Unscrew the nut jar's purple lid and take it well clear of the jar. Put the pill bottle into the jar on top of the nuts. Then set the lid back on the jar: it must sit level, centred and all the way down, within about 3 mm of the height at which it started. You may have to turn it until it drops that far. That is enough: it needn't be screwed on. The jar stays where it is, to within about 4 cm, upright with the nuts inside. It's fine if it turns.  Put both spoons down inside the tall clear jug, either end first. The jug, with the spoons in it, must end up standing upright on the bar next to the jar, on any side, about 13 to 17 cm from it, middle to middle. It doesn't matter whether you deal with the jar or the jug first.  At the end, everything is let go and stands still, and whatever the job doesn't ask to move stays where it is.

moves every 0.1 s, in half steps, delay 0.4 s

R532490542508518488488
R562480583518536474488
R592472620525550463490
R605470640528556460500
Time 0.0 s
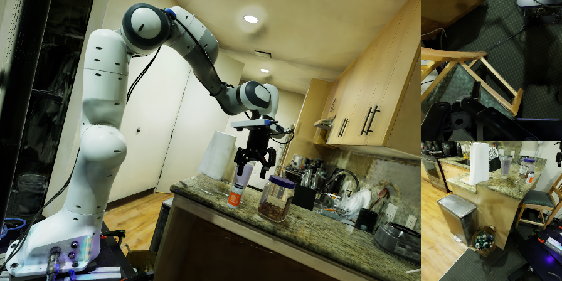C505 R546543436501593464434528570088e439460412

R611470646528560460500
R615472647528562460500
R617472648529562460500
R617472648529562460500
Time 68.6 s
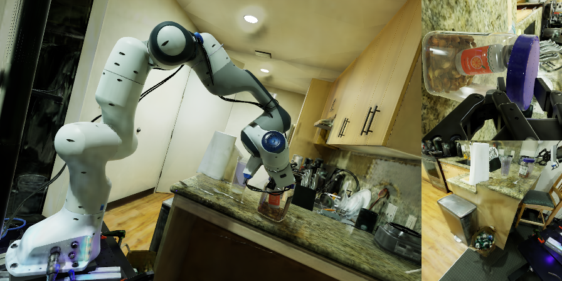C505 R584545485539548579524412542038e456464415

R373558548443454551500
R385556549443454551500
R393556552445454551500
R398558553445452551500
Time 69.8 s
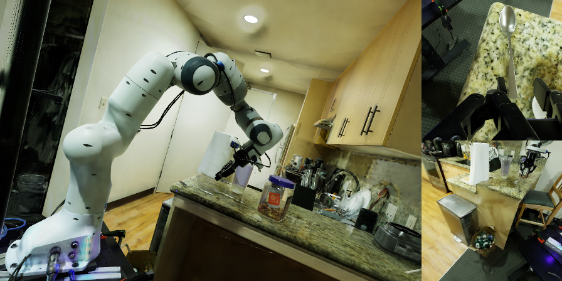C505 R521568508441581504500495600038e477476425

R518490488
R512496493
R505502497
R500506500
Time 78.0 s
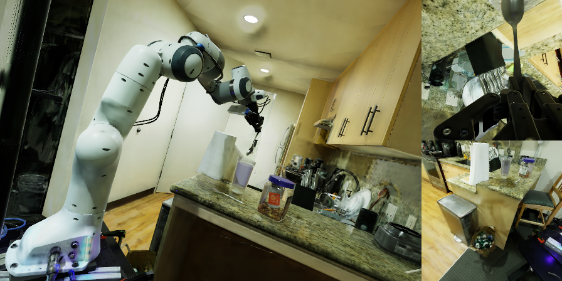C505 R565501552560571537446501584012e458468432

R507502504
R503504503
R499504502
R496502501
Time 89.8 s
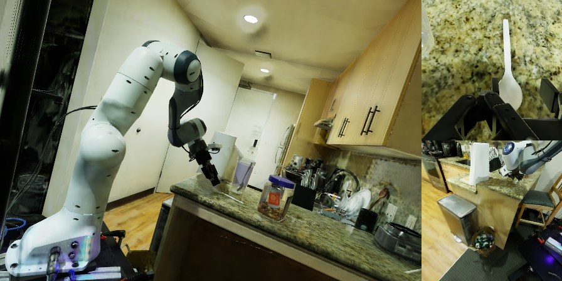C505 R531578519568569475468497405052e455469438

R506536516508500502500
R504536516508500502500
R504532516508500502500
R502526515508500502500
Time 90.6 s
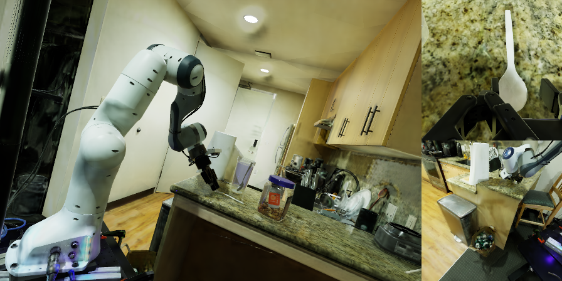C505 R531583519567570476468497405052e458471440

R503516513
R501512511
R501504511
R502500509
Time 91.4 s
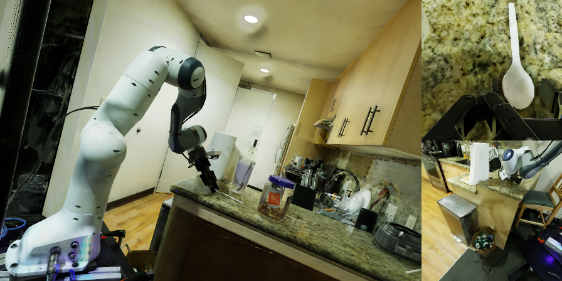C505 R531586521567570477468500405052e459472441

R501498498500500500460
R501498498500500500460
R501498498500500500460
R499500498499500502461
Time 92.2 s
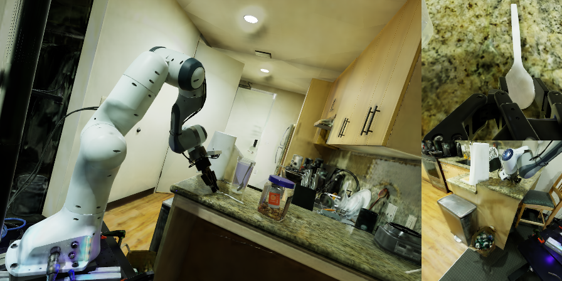C505 R532585521567570477468500405035e459472441

hold
hold
hold
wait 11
R501450502508506502490
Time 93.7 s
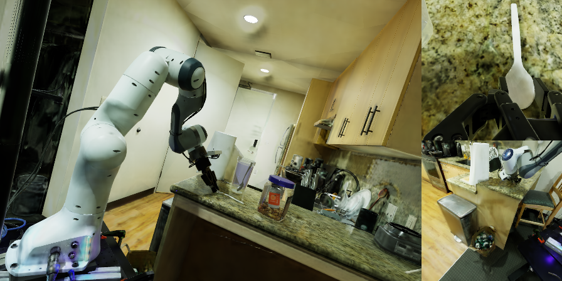C505 R532585521567571477468500405035e459472441

R506398508514514504490
R519360520529532506490
R532334534544546506490
R539334540552556506490
R541346540556562507490
R541360538556568509490
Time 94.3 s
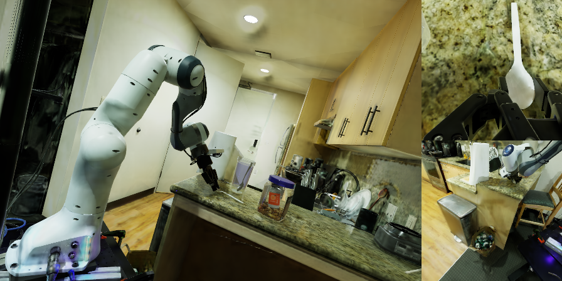C505 R532579521562575477460504408035e457470439

R540370536555572511490
R540374536555574513490
R538374537556574515490
R537376539556574515490
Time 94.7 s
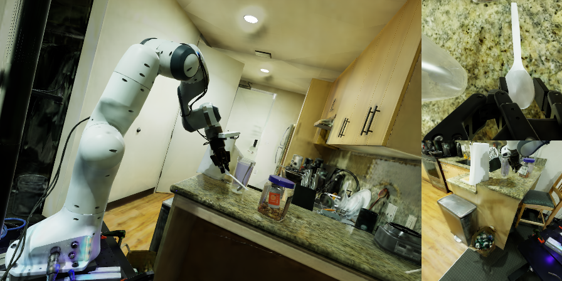C505 R538555528551585485435526428035e453467434

R538378542555574517490
R538380542555572519490
R538382543555572519490
R540384542554572521490
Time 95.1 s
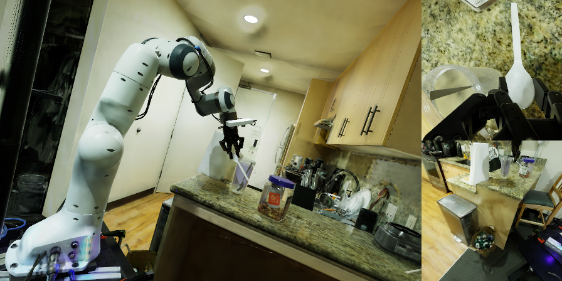C505 R544536534541591498414538466035e455467433

R540386542554572521490
R545398548556572523490
R550412553556572523490
R563440567556570523490
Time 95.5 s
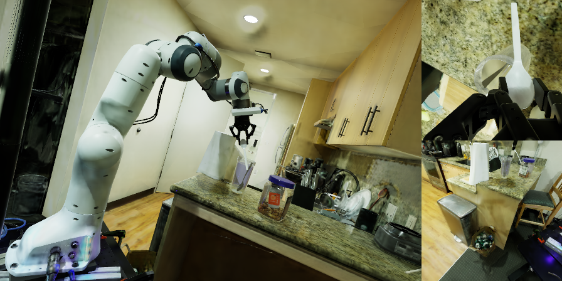C505 R551517540536592515407535510035e457468433

R577462583558570522490
R560486570541550515490
R534502551522530510490
R512506532509514506490
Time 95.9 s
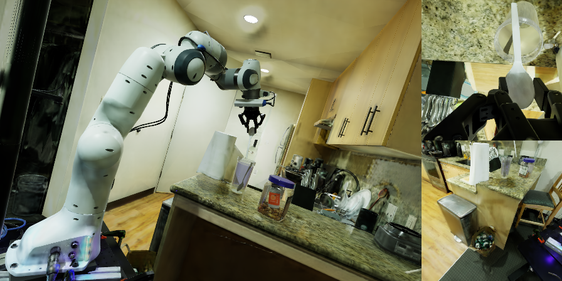C505 R558501546535589531415516550035e462471435

R499502520501508504490
R494498513
R495500511
R495506505
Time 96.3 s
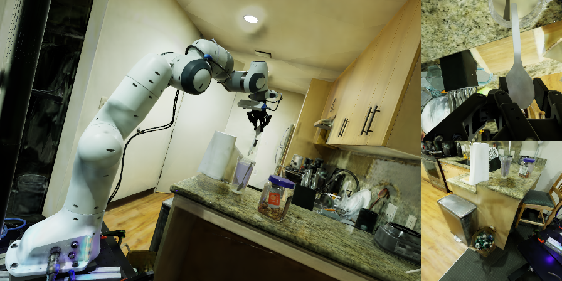C505 R566499553536584540426500567035e467474438

R498508499
R502508494
R504504493
R504502493
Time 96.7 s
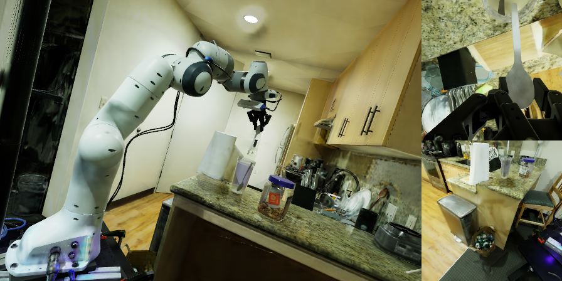C505 R565498555536584540427499568035e468475439

R501500496
hold
hold
hold
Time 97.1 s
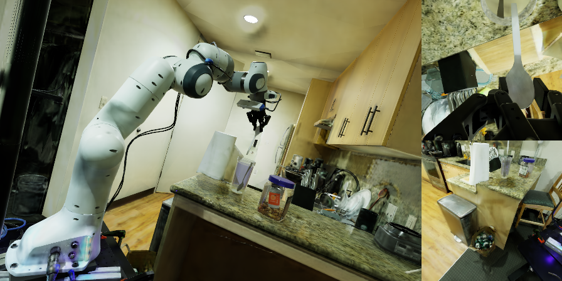C505 R565499555536585538427500569035e468476440

hold
R496530499
R497560497
R497584497
R498596493
R497600487
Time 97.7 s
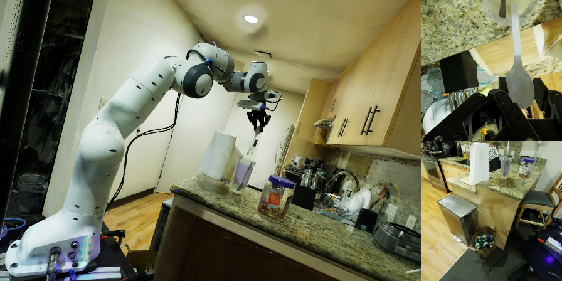C505 R565500555536585538427500569035e468476440

R495594480
R492592477
R490590476
R490588476
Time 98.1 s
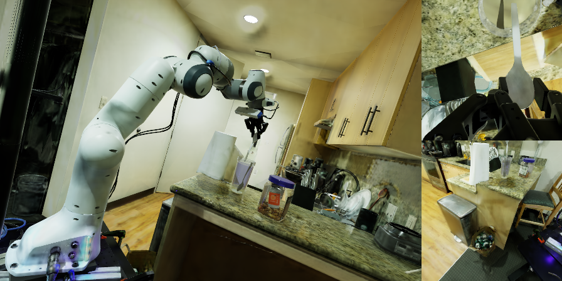C505 R565513556535586537427500568035e468476440

R490560476
R492550477
R494542478504502495490
R494540478504502495490
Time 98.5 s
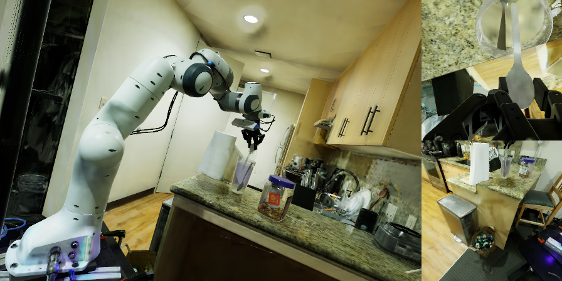C505 R565529556534586537427500568035e468475439

R496536478504502495490
R495530480
R495522480
R496518482
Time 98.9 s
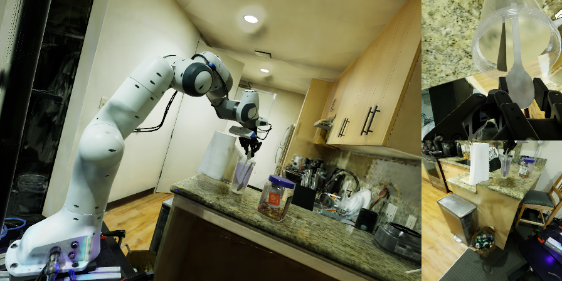C505 R565536556534586537427500568035e468475439

R496516482
R496514482
R498514485
R498512485
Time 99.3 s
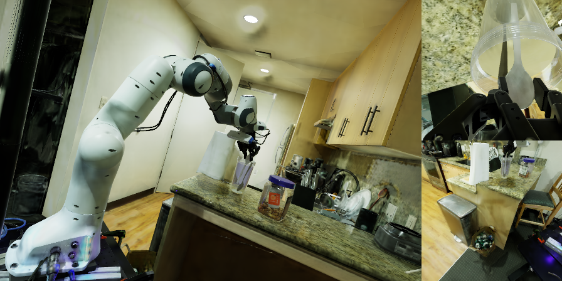C505 R564541555535586537427500568035e468475439

R498506485
R499502487
R499498487
R499496487
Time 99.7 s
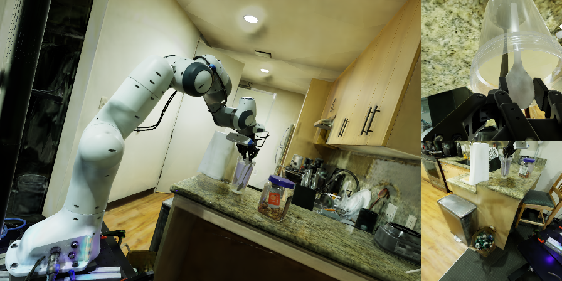C505 R564544555535586537427500568035e469475438

R499496487
R499496487
R497498487
R497498489
R496498491
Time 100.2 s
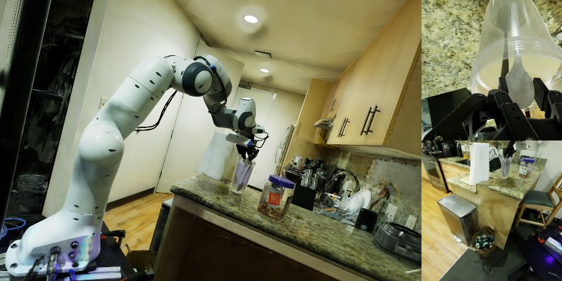C505 R564544555535586537427500568035e468475438

R497498497
hold
hold
R501502504
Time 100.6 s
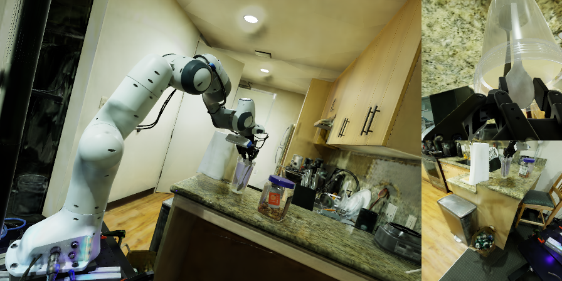C505 R564544553537585538427500569035e467474437

R501502504
R501502504
R501502504
R501502504
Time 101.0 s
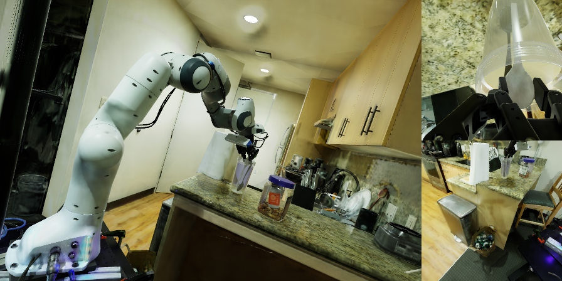C505 R563544553537585538427501569035e467473437

R501502504
R501502504
R501502504
R501502504
R503502503
R503500503
R503500503
R503498503
R503496503
R503496503502500501514
R501498502500500500510
R502500501500500500510
R500500500500500500505
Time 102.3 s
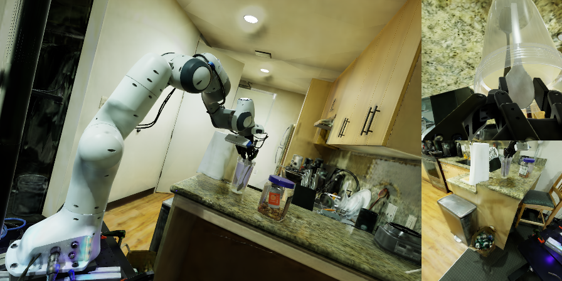C505 R564544553536585538427500569035e467474437

hold
hold
R495470495
R490440491
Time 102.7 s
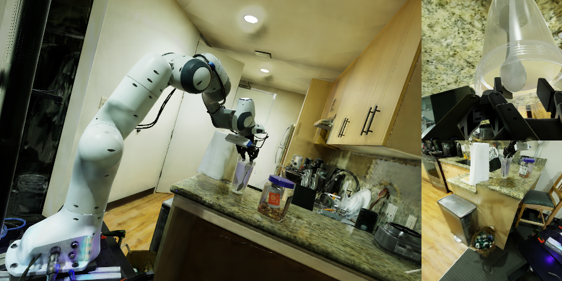C505 R564544553537585538427500569045e467474437

R478418488499500502489
R464406482497500503489
R447434488494498507491
R439464494492498506500
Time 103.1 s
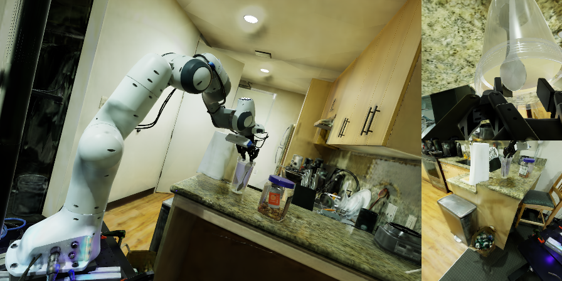C505 R564542554537584539427500569045e466473437

R442494501492498508500
R448508500492500508500
R457512499492500506500
R462510496494500507500
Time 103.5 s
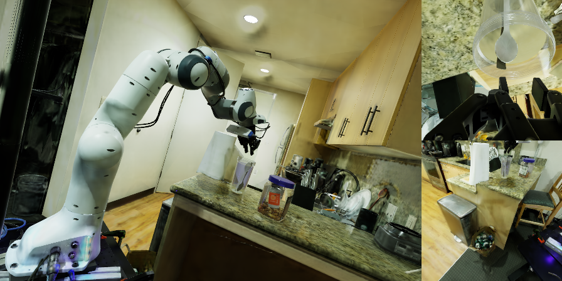C505 R560530555537584540427500569034e464472436

R464510494493502504500
R465510492493502504500
R465510492493502504500
R467508491493502504500
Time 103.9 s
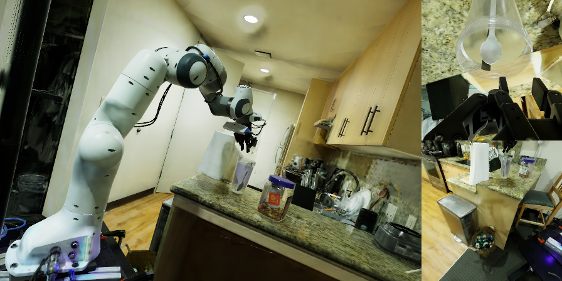C505 R556530557536585539427500568034e462471436

R475508487493502502500
R479506484493502502500
R482506481493502502500
R484504481493502502500
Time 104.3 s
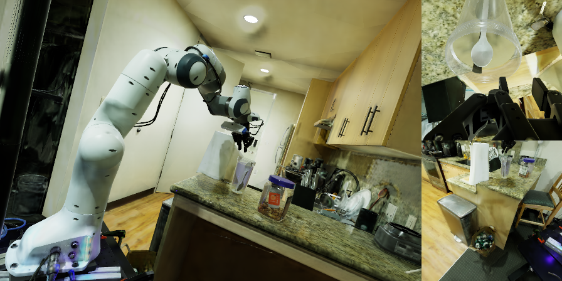C505 R553531558535585539427499568034e462471436

R484504481493502502500
R484504481493502502500
R486502484494502500500
R487500486
R493498488
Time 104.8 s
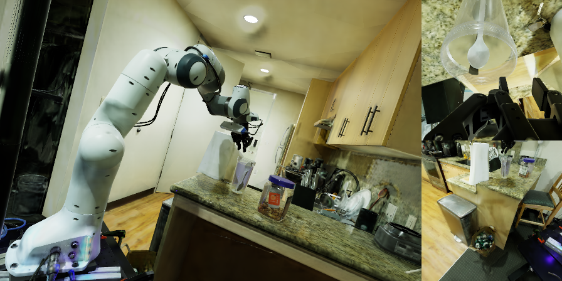C505 R552532559534586539427499568034e462471437

R498498491
R504500495
R504502499
R503502503
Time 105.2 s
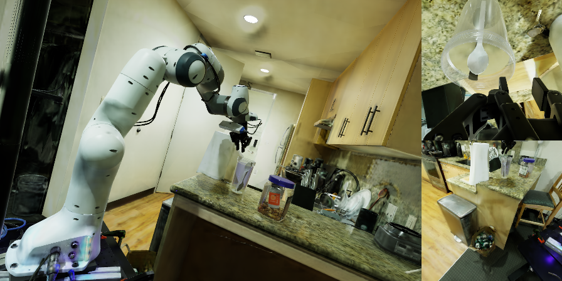C505 R550532557534587537427500568034e460470436

R503502505
R501500504
R501500504
R503500505
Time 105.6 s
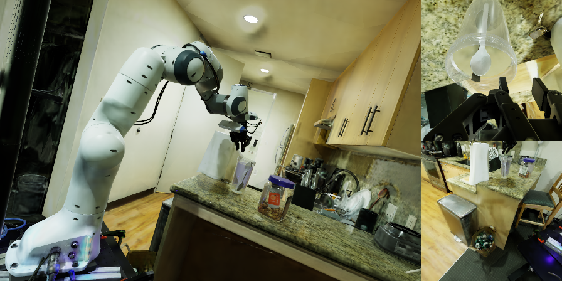C505 R550532556534587536427500569034e460470436

R503500505
R503500505
R503500505
R503500505
R503500505
R503500505
R503500505
R503500505
R503500505
R501500504
R501498502
R508514510
R513526514
R514534518
R516536519
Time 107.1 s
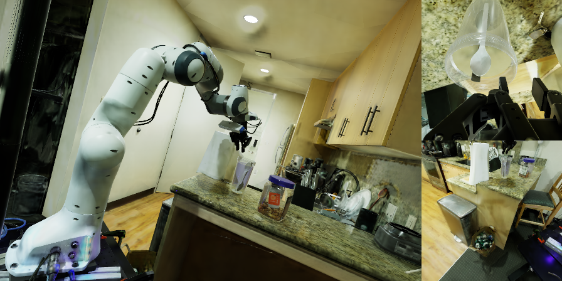C505 R551532556534587536427500569034e460470436

R514530516
R513524514
R510516509
R509512506
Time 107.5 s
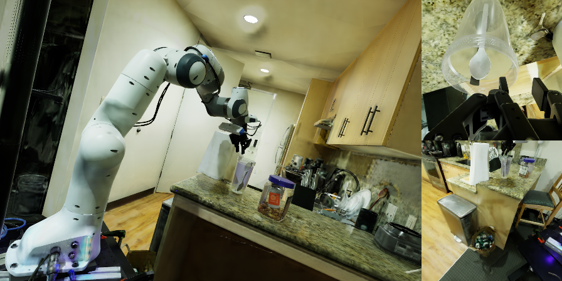C505 R552536558534587535427501569034e462471437

R507512506
R505514505
R505516505
R505512504
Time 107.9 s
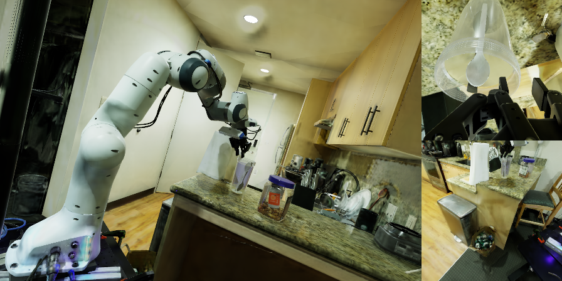C505 R553540559534587535427500569034e464473439

R504506501
hold
hold
hold
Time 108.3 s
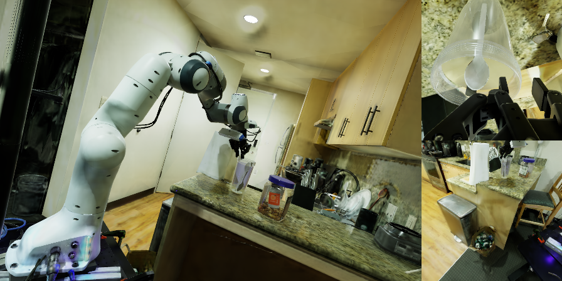C505 R553542560534587535427500569034e465474440

R502498499502500499466
R501498498502500499466
R499500498500500500468
R497502497500500500478
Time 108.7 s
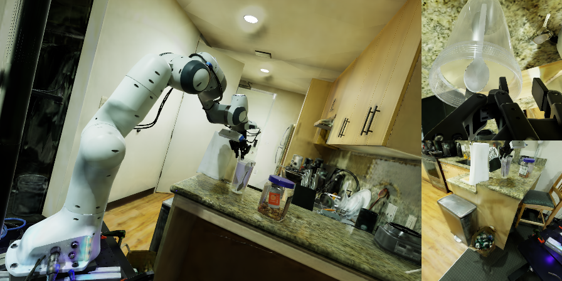C505 R554543560534587535427500569034e465474440

R497502497500500500488
R495502496500500500495
R495502496500500500495
R495504496500500500495
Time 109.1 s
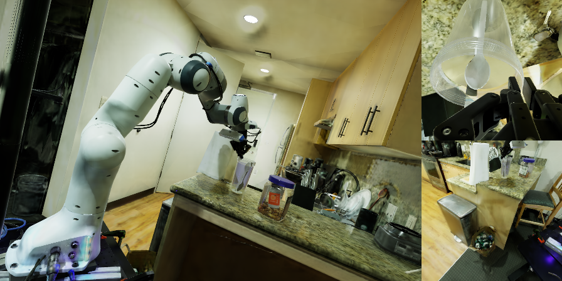C505 R554542560534587536427500569006e465474440

R495502496
R497502497
R497502497
R497502497
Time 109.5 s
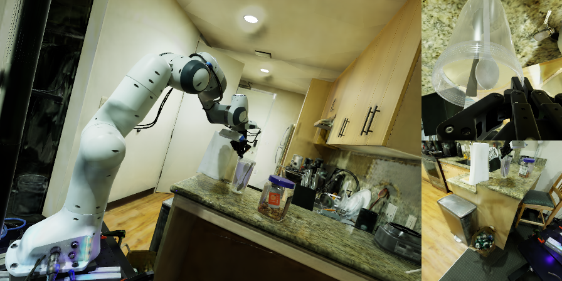C505 R554542560535587536427500569006e465474440

R497502497
R497502497
R497502497
R499502498
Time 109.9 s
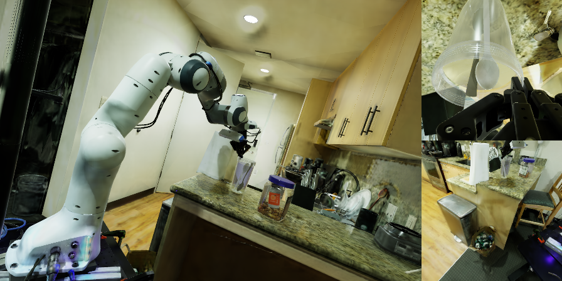C505 R554542560535586537427500569006e465474439

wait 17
R505482491
R509460482
R526460457
R543462439
R549466443502496494495
R555466436502494492495
R550466439502494492495
